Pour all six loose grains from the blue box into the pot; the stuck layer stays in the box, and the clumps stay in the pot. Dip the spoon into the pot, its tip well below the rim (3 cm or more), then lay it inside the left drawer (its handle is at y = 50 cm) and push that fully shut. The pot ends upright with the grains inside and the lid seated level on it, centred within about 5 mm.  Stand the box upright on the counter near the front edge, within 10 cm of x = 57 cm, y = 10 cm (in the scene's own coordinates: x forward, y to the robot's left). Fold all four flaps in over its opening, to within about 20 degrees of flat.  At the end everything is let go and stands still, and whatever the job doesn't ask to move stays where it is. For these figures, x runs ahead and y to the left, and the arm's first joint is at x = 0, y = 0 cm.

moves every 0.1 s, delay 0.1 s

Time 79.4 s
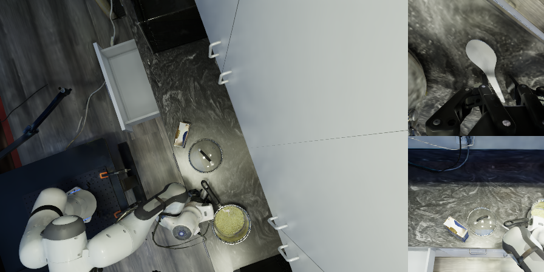C586 R498849202524593528422501563034e396714177

R502501498
R501501499
R500502499
R499501498
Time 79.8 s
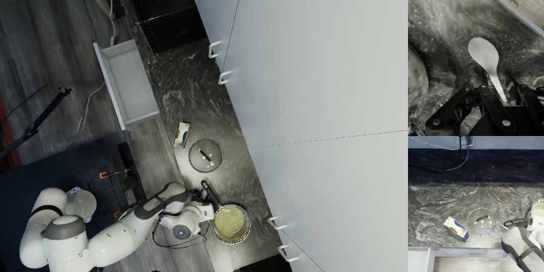C586 R499849202526593527423503563034e397714177

R498501498
R498501498
R497501498
R497501498
R497501498500500501467
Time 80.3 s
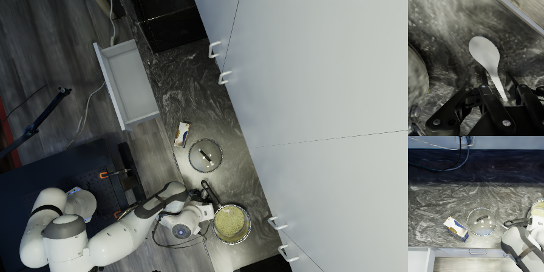C586 R499849202526593527423504563034e397714178

R497501498500500501467
R497501498500500501470
R496499500500500501479
R496499501500500501489
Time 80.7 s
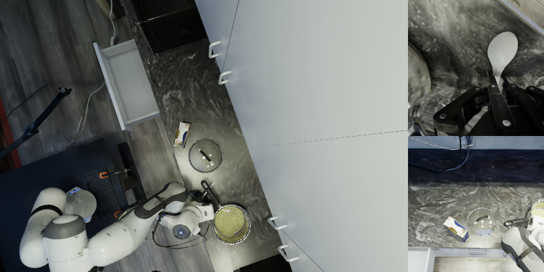C586 R499849201527593527423504564011e397714178

R496499501500500501490
R496499501500500501490
R496499501500500500490
R496499501
R496499501
R496499501
R496499501
R497499501
R498499501
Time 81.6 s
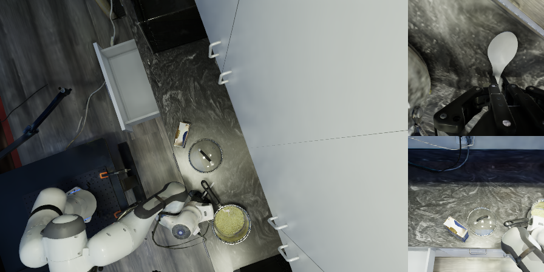C586 R499849201526593526423504564011e396714178

R499499502
R500499502
hold
hold
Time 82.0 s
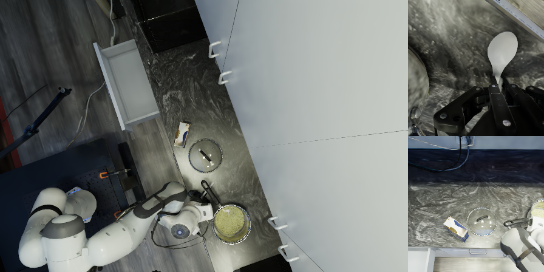C586 R498849201526593526423504564011e396714178

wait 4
R502499499
R502499499
R502499499
R502499499
R502499500
